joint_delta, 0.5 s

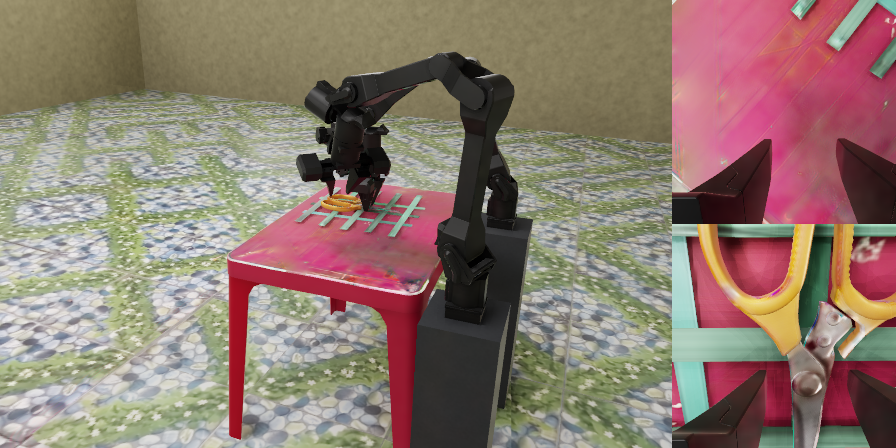R joints 8 110 71 -51 0 5, 335 -184 21, 0 0 -100, 5 -100 0, 42. L joints -19 85 67 -50 12 27, 307 85 146, 27 -32 -91, -75 -66 0, 34. Camera -128 1111 518, 37 -85 -37, -92 -40 0

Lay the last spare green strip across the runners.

R499484524459501500501 L500500500500501500501
